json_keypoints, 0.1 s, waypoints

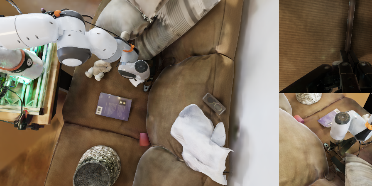R 614 58 142, 8 0 -100, 100 2 8, 6. Camera 612 -225 1406, -2 15 -99, 100 10 0
{"arm": {"points": [604.6, 58.0, 261.2, 601.1, 58.2, 140.6, 627.2, 58.8, 142.6]}}

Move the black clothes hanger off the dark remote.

{"arm": {"points": [602.8, 53.5, 276.0, 604.7, 53.2, 155.6, 624.6, 53.8, 157.6]}}
